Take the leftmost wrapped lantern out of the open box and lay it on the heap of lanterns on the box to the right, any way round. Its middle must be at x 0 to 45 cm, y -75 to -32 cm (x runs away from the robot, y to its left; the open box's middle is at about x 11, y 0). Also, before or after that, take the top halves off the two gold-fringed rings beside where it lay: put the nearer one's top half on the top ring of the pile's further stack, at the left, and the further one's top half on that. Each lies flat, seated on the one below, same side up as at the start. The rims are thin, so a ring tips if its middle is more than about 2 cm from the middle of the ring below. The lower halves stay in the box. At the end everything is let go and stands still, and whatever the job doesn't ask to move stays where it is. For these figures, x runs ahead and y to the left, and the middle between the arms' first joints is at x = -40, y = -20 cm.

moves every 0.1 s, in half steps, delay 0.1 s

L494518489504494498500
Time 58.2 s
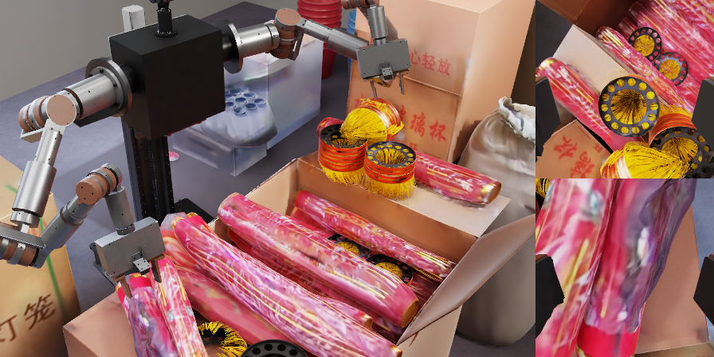C534 R428769530519596480422502437072e360754543 L591716676522594473402521496072e603706736

L489540482508488497500
L476566467513482495500e492502473
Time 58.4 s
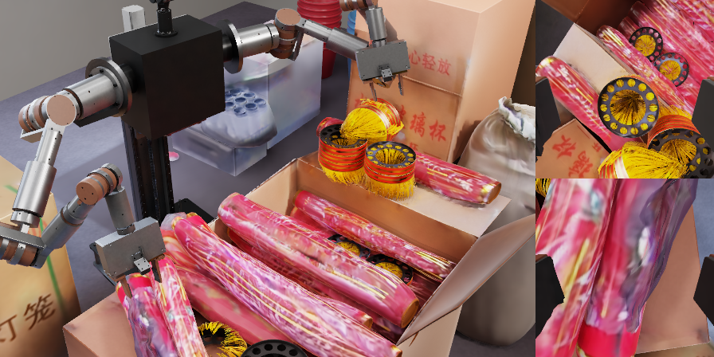C534 R428769530519596480422502437072e360754543 L590718675523594475403522493072e602706734

L470586456517474494500e485504457
L470596453521472492500
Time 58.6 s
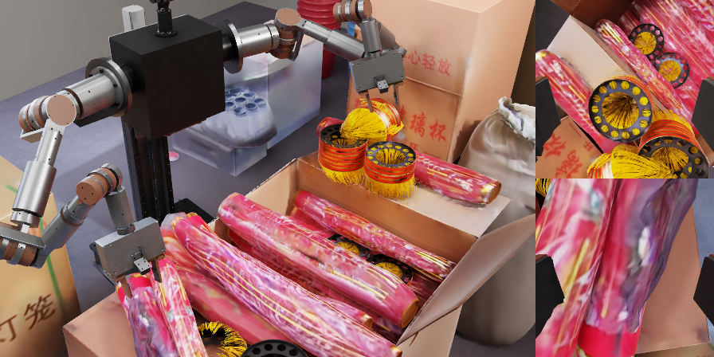C534 R428769530519596480422502437072e360754543 L586725670527595481404524486072e601707730

L464602448520472494500
L465608452520472494500
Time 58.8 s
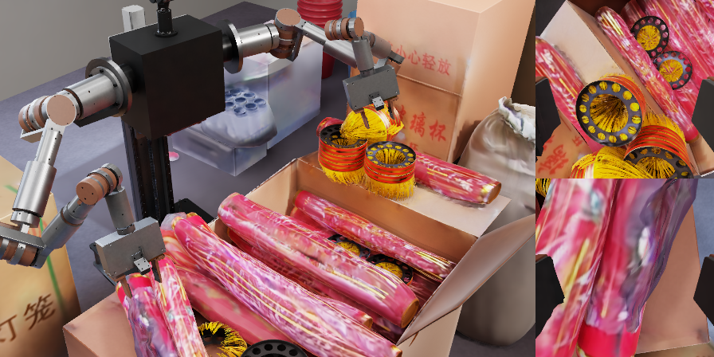C534 R428769530519596480422502437072e360754543 L583735664531595490407528477072e598710723

L471612457521472492500
L477614466521470492500
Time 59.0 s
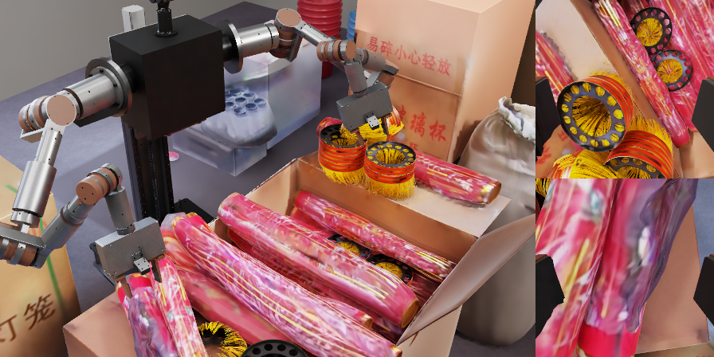C534 R428769530519596480422502437072e360754543 L580746659534594500410532469072e593715715

L480618471521468492500
L489620479521470492500
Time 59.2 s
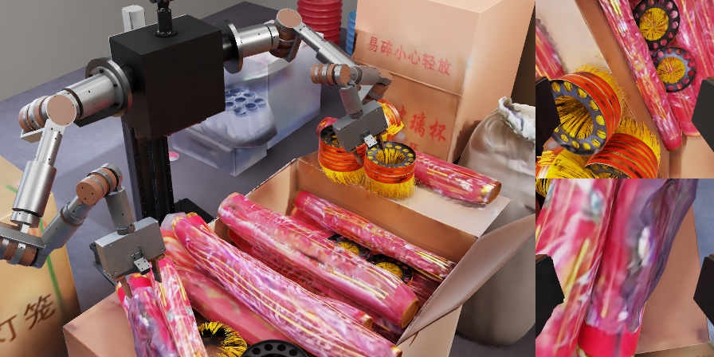C534 R428769530519596480422502437072e360754543 L578758655536593511416537461072e587720708

L495622485521470492500e437572459
L503624494521470492500e435576467
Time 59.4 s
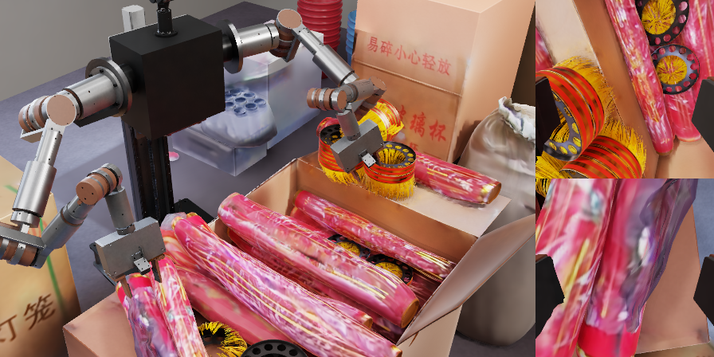C534 R428769530519596480422502437072e360754543 L577770652537590522422543455072e581726703

L503626500521470495500
L507620507520472494500
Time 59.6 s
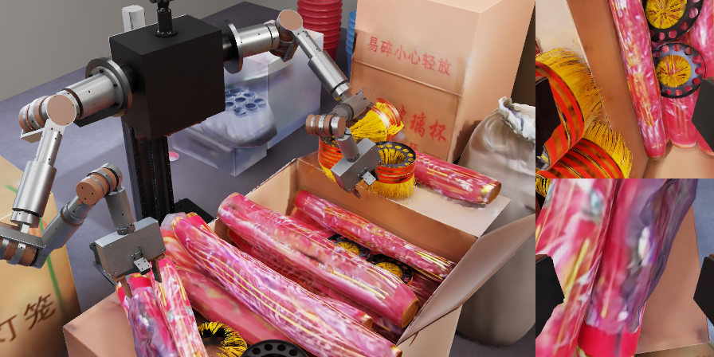C534 R428769530519596480422502437072e360754543 L577783651536588532428548449072e575733700

L512622511520472494500
L515622522518474492500e430552476
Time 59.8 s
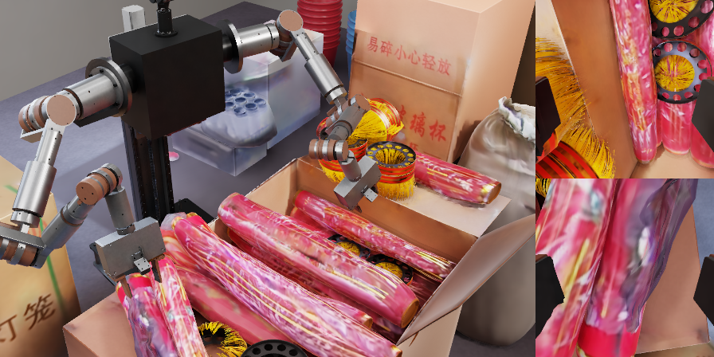C534 R428769530519596480422502437072e360754543 L578796651534585541435553445072e569737697

L521616533517476494500e428550480
L516616547514480497500
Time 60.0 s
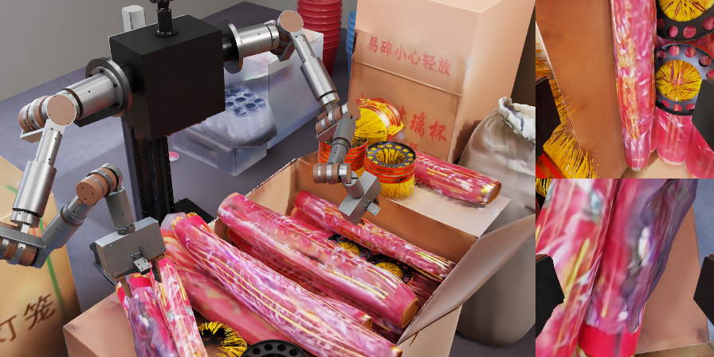C534 R428769530519596480422502437072e360754543 L580809653532581549442558443072e562742694

L522610556513482495500
L527596563511488497500
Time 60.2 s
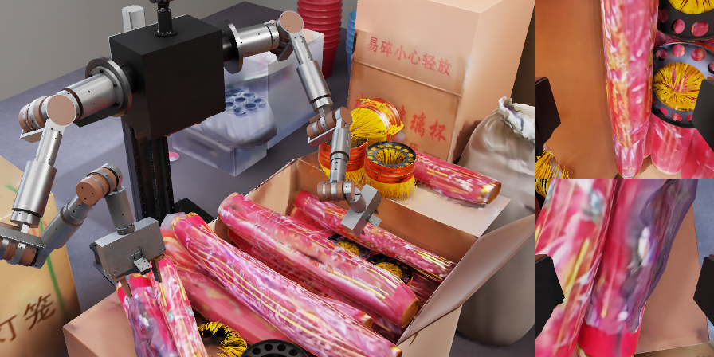C534 R428769530519596480422502437072e360754543 L582821657530579554447561441072e557745693

L524582563507492498500
L521560551506494500500
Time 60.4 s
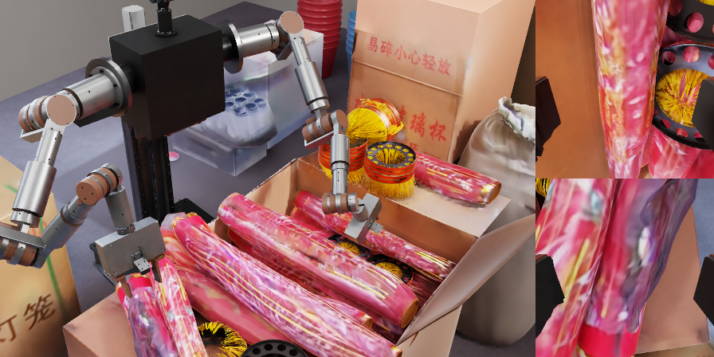C534 R428769530519596480422502437072e360754543 L584830662528577557449562440072e554747693

L516538539506496500500e492526514
L507518522e493520510
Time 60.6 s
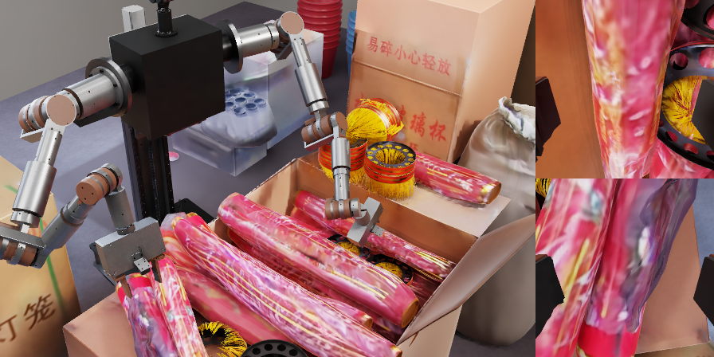C534 R428769530519596480422502437072e360754543 L587836667528576559451564441072e554749694

L498510514
L502504510
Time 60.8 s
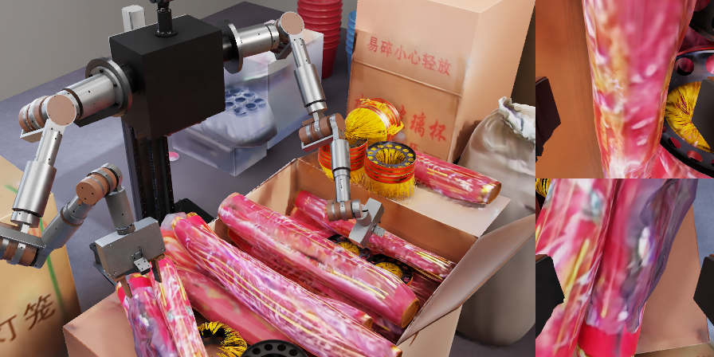C534 R428769530519596480422502437072e360754543 L587837667528576559451564441072e553751694

L502502507
L503502508
